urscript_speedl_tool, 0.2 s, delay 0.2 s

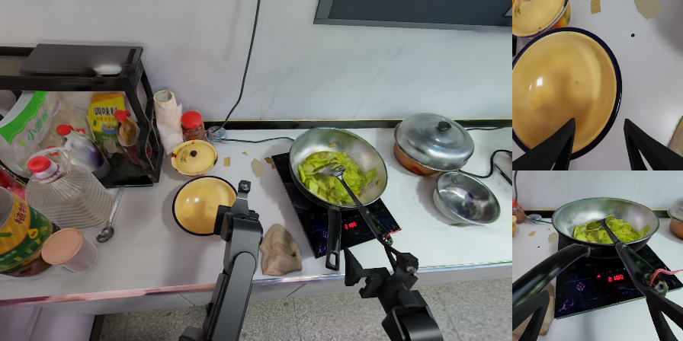R 304 546 160, -8 34 94, 100 0 9, 99. L -20 621 271, -18 80 58, 97 24 -2, 49. Camera 736, 6 82 56, 100 -8 0

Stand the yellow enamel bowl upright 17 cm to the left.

speedl(in_tool([0.000, 0.000, 0.000, 0.00, 0.00, 0.00]), a=5) # right
rq_move(3) # right
speedl(in_tool([0.019, 0.025, 0.012, 0.00, -0.04, 0.02]), a=5) # left
rq_move(129) # left
